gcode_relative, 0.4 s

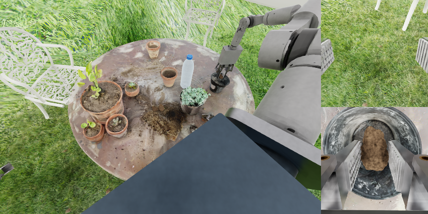R 395 -773 107, 0 -1 -100, -50 -87 1, 29. L 601 450 41, 73 2 -68, 2 -100 -1, 81. Base. Head -36 54. Camera 47 -36 777, 46 -35 -82, -59 -81 1

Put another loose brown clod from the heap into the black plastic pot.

T1 G91 G1 X0.8 Y0.3 Z-18.3 A0.0 B0.0 C-0.2 S26.2
